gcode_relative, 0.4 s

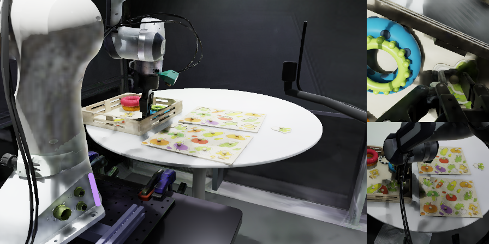R 547 137 23, -5 8 -100, -95 -32 3, 26. Camera -346 -408 371, 86 38 -33, 40 -92 0

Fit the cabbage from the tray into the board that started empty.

G91 G1 X0.2 Y0.2 Z-1.4 A0.0 B0.0 C0.0 S0.0
